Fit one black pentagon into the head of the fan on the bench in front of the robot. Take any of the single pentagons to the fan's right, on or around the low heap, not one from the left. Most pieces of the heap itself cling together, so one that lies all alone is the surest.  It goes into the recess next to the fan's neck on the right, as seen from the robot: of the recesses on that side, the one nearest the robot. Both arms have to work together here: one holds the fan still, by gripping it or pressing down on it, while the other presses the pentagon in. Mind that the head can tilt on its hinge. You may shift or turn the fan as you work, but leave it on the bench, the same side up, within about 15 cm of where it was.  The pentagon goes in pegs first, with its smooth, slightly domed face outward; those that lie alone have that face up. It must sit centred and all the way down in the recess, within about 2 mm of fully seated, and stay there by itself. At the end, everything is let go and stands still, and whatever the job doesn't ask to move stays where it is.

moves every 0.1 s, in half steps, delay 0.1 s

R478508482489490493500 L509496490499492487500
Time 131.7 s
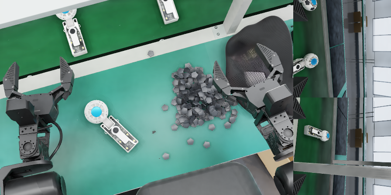C580 R553721325462528588592500539108e605693185 L433722321489526596599500512108e458715175

R457518465481482487500 L517492482499484473500
R447512458479478486500e566492539 L522492477498482468500e535494484
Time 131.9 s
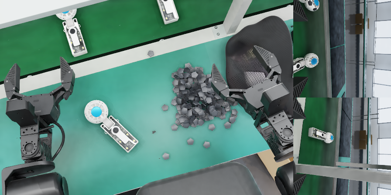C580 R549724321459536584590499544108e609693187 L435722319486528595598490518108e461715174

R445514457479476486500e567498554 L518496476497482470500e521492481
R444512459480474483495 L521504474493484471500
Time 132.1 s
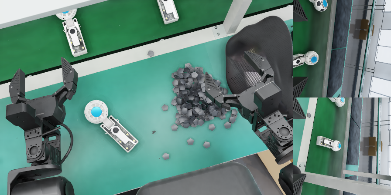C580 R544727316454546576586499552108e614693191 L436721317482531593595480525108e466714173

R446510460479478484495 L523506473491484469500
R446504460481478485490 L519506472491484469495e515494489
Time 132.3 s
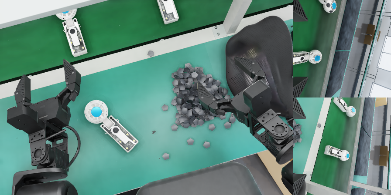C580 R539729311452556568581499559105e616695197 L439722314481536591590470531108e469714172

R448508460483478485492 L518512471489484470495e495494486
R451508459483478485489 L518516471486486472495
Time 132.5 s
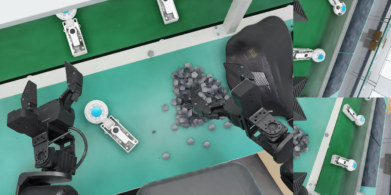C580 R534731306450563559576499565100e615700204 L440724311480542588584461538105e470713171

R452510455481478485492 L521516472485486471500
R455506456484478483489e459548599 L518518469482486473500e493500496
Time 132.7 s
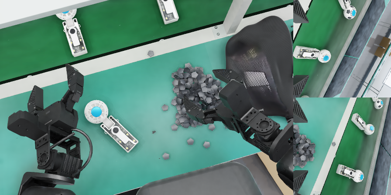C580 R530734300451572549571500571094e612705213 L443725308480549585577454545102e470713171

R458508454487478486492e503520620 L520520470482488473500e486500497
R482504481493488488495 L510512484491494485500
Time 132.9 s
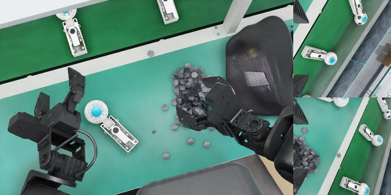C580 R524735295449575542565501576088e610708222 L446728305482557580570450551102e469713171

R487514470486488482492e520492635 L512512484489494485500
R479518451481482477493e513484652 L521522472483492477500e497502503
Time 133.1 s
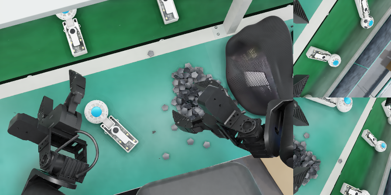C580 R523736292451578539563501578086e611708230 L447730303484561577566448554102e469713171

R485514461484484482494e516478626 L513510483489494485500e478500497
R487522451481482477492e516466632 L513514481487496486500
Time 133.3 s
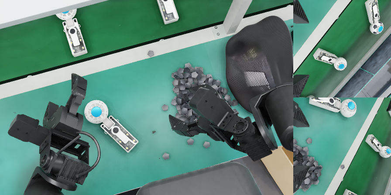C580 R521737288453582532559502581081e613706242 L448730301486565574561447558102e469713171

R485528445482480475493 L526524471481494479500
R487520462490486483495 L515514481487494486500e480500499
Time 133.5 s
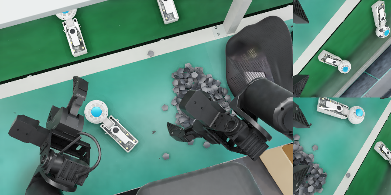C580 R519739282459588523554503584076e613704252 L451733298490572569556447563102e468714171

R485516461489486485492e490474572 L517514480487496486495e462500495
R483522444484484482493e479472583 L531524469480498481495
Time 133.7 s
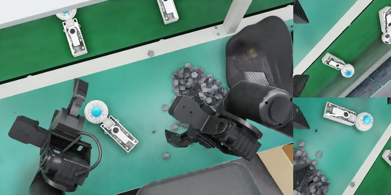C580 R517741277462591518551505586073e611701260 L453734296492575566552447567101e466714171

R491516463491486485495 L522518479485498486500
R488514464493488486492 L519512480487496486500e471500499
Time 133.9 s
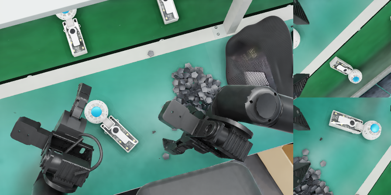C580 R516743273467594512546505589069e609700266 L455736293496579561549449570097e464714171

R486516459489488485493 L523514475484496483500e458498496
R482516456489486487495e465476559 L525516473483500485500
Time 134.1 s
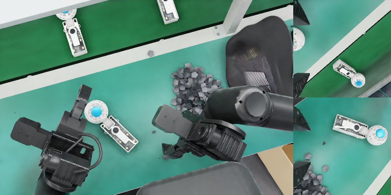C580 R515745268471596506543507590065e606698270 L457738290500583556544450574097e462714171

R492510482496492491500e484474548 L514510487492500492500
R494506484498492493493 L511506490493500494500e462496497
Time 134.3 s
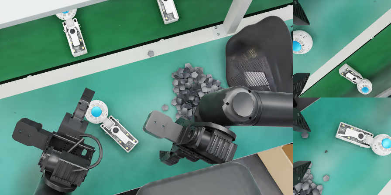C580 R514746265474597504540507591063e603697275 L459739288503585553543451576097e459714171

R495508480496494493493 L512508486491498494500e450494496
R493508480494494492495e480482532 L514508487491500494500
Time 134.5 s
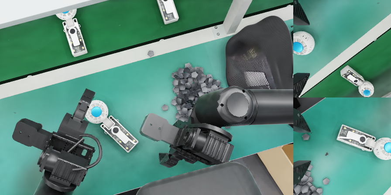C580 R513746263477597501538508592059e601695277 L460740287504587550541453578097e456713171

R494506484495494495500e484474537 L515504489493502494500
R496504491499496496500 L508504492495500495500e461494500
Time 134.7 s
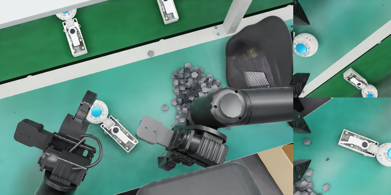C580 R512747261479598498537510593057e600694280 L461740286507588548540454579097e453713171

R498506491497496495500 L506504491495500495500e449490499
R497506487495496495500e485478527 L509504490495502497500
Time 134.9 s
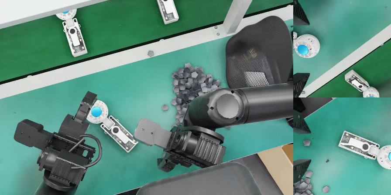C580 R512748260480598497536510593057e598692282 L462741285508588546539455580097e450712171

R496504491497496495500e483472535 L510502492495500497500
R499502498 L507502496e468494504
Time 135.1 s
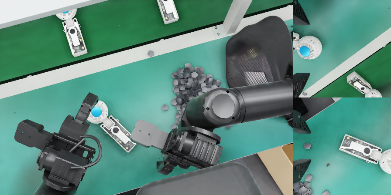C580 R512748258482598495535511593057e597691284 L463741284509589544539456581097e447712171

R499502498 L504500499e467492502
Re496490509
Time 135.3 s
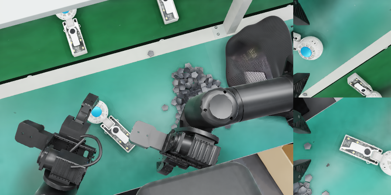C580 R512748258482598495534511593057e596689286 L463742283509590544538456581097e445711171

Re498490510 L504498501
hold
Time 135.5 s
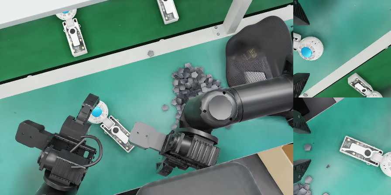C580 R512748258482598495534511593057e596689286 L463741283509589544538456581097e444711171

hold
hold
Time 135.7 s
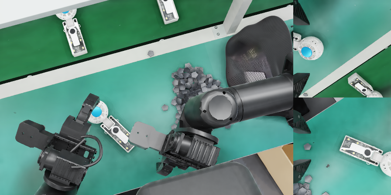C580 R512748258483598495534511593057e596689287 L463741284510589544538456581097e444711171

R500502500501500496491 L504504501
R498506500501500494491 L506510501
R498508500501500494493e482478524 L504514501e483496504
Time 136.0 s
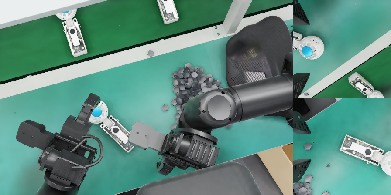C580 R512749258484599496534509593051e595688288 L464742284510589544539456581097e444711171

R500508500501500494489e480470530 L504514501498500500494e478496505
R501506504504500493491 L504516501498502500494
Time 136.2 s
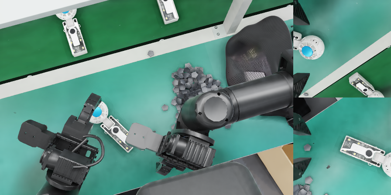C580 R512750258486599496535509593047e593686290 L464743284510589544538456581096e443710171

R500506500502500492494 L503512503498500500495
R499508498502500492490e476476523 L504514501498500500495
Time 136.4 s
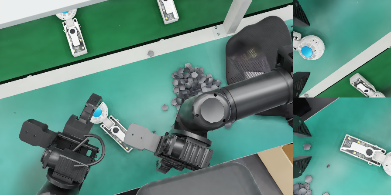C580 R512750257488599497535507593042e591684291 L465744284511589543538456581091e442710171

R498508500502500492491e474468529 L503514503e487496503
R501506504503498495493 L501514502e483496502
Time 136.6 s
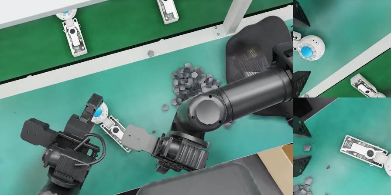C580 R511751257491600497535506593036e589682293 L465745285511589543538456581089e441710172

R501506502503500495495 L501514502
R500508498502500492500e472472520 L501516504
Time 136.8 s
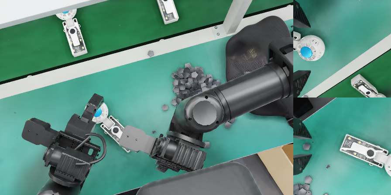C580 R511752257492600498535505593033e587681295 L466746285511589543538456581089e440710172

R499508498502500492500e468462527 L501514504
R500508506504498493500 L501512504500500500495
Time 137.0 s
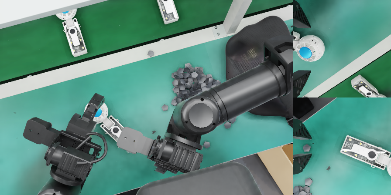C580 R511752257495600498536504593031e584678297 L466748285511590543538456581089e440710172

R501510502502500492500 L501514504500500500495e484498506
R500510500501500494500 L501514504e482496508
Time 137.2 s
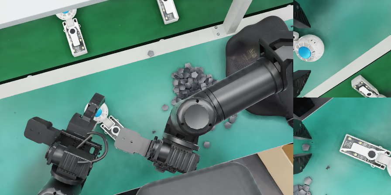C580 R511753257497600499536502593031e582677298 L466749286511589544538456581085e439710173

R502512500501500494500e473468518 L499512504
R502514500e472460522 L499512504
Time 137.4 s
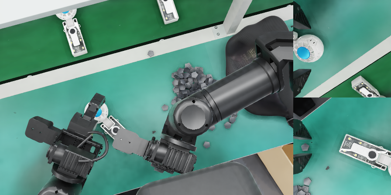C580 R511754256498600498536503593031e580675299 L466750286511589543538456581084e438710173

R504514509505500495500 L499512504
R503514505 L499510504
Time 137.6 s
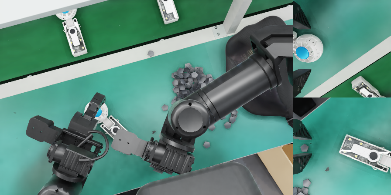C580 R511756257499600499536501593031e578673300 L466751287511589543538456581084e438710174

R502510500 L501512504
R502506500e485476511 L500514506e488498507
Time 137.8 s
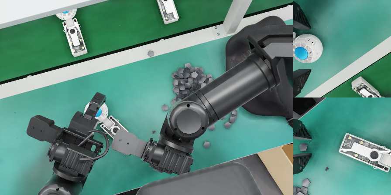C580 R511757257500600500536500593031e577672300 L466752287511589543538456581084e438710174

R502506500e483470512 L501514504e485498509
R502504507 L500508502500500502493
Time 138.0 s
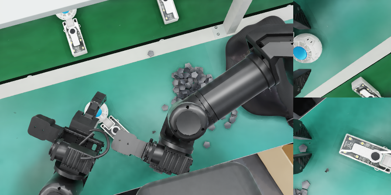C580 R511757257500600500536500593031e576670301 L466753288511589544538456581084e437710175

R503506503 L500504500500500500493
R502506500 L498502500500500500495
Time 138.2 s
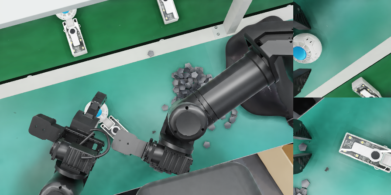C580 R511758257500600500536500593031e576669301 L467753288511589544539456581079e436710175

R500508500e488488505 L496502499
R500508500e486486505 L496502499
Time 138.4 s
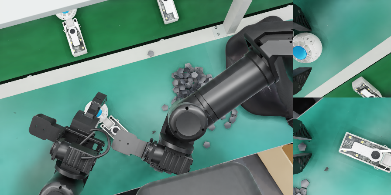C580 R511758256500600499536501593031e575669302 L467753288511589544539456581078e436710175

R502506507 L496502499
R500500500500500500500 L500500500
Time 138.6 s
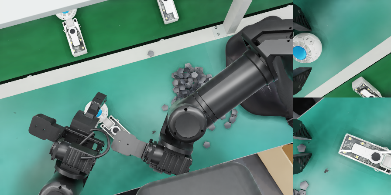C580 R511758256500600499536501593031e575668302 L467753288511589544539456581078e436710175

hold
hold
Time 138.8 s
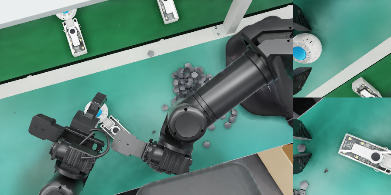C580 R511758256499600499536501593031e575668302 L467753288511589543539456581078e436710175

hold
R502500500500500500482 L502500500500500500460
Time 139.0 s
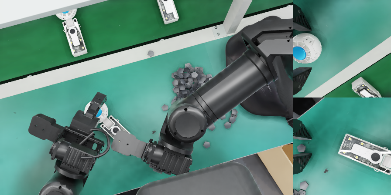C580 R511758256499600499536501593031e575668302 L467753288511589543539456581078e436710175

R502500500500500500482 L500500500500500500460
R502500500500500500487 L500500500500500500460
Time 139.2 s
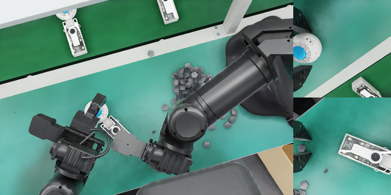C580 R511758257499600500536501593019e575667302 L467753288511589543539456581057e436710175

R500502500500500500495 L500500500500500500460
L500500500500500500460
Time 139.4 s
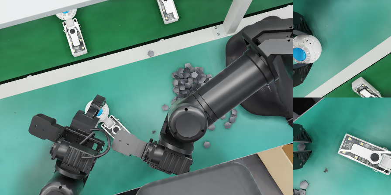C580 R511758257499600500536501593018e575667302 L467753288511589543539456581057e436710175

L500500500500500500460
hold
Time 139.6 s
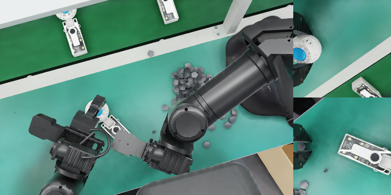C580 R511758257499600500536501593018e576667302 L467753288511589543539456581057e436710175

R502502500500500498506
R489474510502500515504
R478444521507502531500
R474444531507502539500
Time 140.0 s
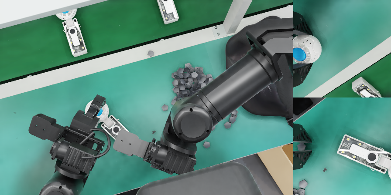C580 R509753258489599502536502593018e581666302 L467753288511589543539456581057e436710175

R472460530507502539500
R477476533507502537500
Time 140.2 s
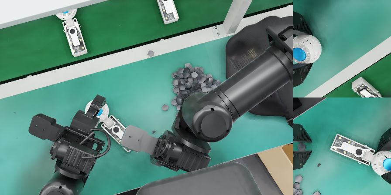C580 R505749262474597505535505593018e589665302 L467753288511589543539456581057e436710175

R476482529507502537500
R478486530507504537500
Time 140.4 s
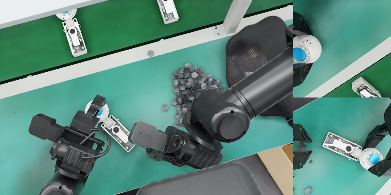C580 R502747266461592508535507594018e597665300 L467753288511589543539456581057e436710175

R479488526505502536500
R483490527504502534500
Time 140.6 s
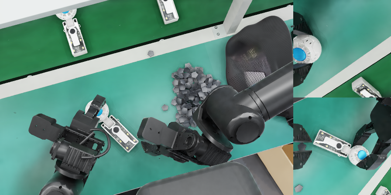C580 R499745268448585510534510594018e605666296 L467753288511589543539456581057e436710175

R482490531506504534500
R480492530505504536500e564522450
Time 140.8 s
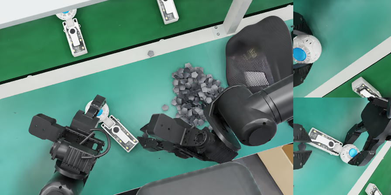C580 R496743272437576513533512594018e612667292 L467753288511589543539456581057e436710175

R483494527504502534500e556524450
R482500531506504534500
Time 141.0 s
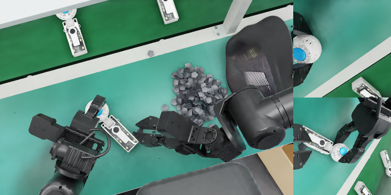C580 R493742275427567514531514594018e618670288 L467753288511589543539456581057e436710175

R476502531505504536500
R478516521504504532500
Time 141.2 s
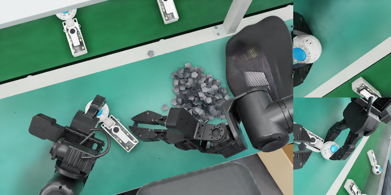C580 R489740278418555516529516594018e620672284 L467753288511589543539456581057e436710175

R481520520504504526500
R483520510501500519500
